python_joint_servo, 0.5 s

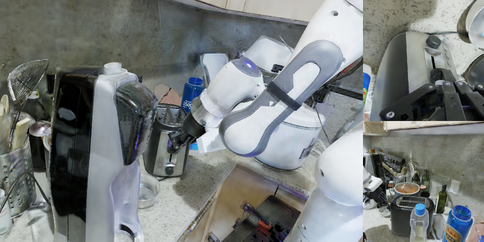R joints -11 -19 21 -172 -7 182 28, 424 55 139, 47 -2 -88, 19 98 8, 0. Camera 32 528 514, 58 -70 -41, -71 -68 16
arm.servo_j([-0.195, -0.327, 0.360, -3.000, -0.121, 3.184, 0.484])
arm.gripper.move(0.000)

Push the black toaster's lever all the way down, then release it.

arm.servo_j([-0.456, -0.142, 0.599, -3.003, -0.076, 3.390, 0.433])
